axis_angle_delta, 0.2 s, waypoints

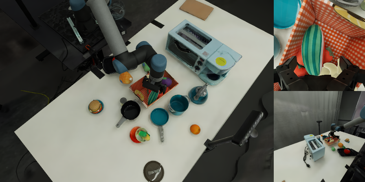R 709 -75 106, -1 0 -100, -96 -27 1, 85. Camera 963 -518 1066, -30 34 -89, 75 67 0

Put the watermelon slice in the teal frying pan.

position: -0.1 -0.2 -3.2; rotation: -0.86 0.51 -0.07 0.1
